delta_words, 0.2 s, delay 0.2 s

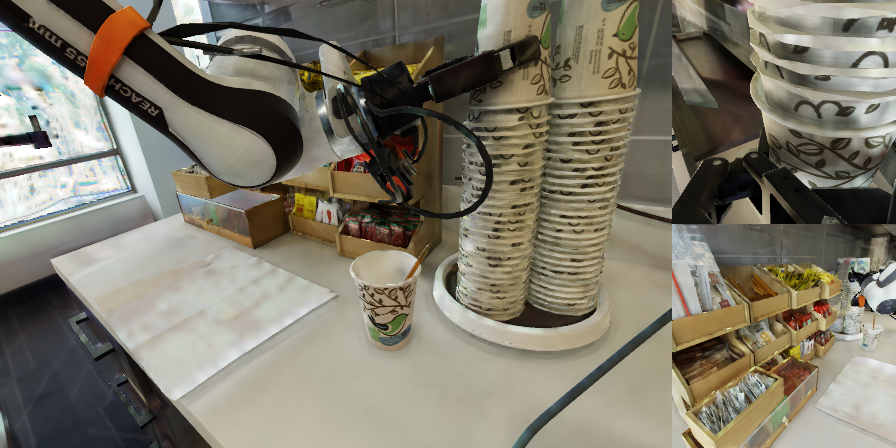R 196 -8 395, 95 -26 -15, 16 1 99, 73. Camera 335, -4 39 92, 99 11 0

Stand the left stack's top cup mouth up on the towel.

R left 3 down 7 near 1 tipaway 1 open 1
